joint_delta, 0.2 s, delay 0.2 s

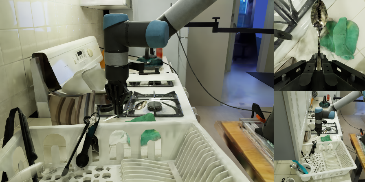R joints -216 -72 111 -129 -90 118, 514 -203 77, 0 0 -100, -44 90 0, 8. Camera 631 474 365, -25 -92 -31, -97 26 0

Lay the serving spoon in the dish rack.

R496464497536500497492
